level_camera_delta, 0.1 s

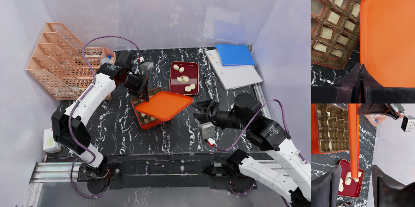R 125 653 349, -89 34 30, -16 -85 50, 41. L -62 753 470, 61 78 15, 72 -45 -53, 2. Camera 954, -3 86 51, 100 3 0

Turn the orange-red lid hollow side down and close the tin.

R499501499500499500499 L502492498502501498498
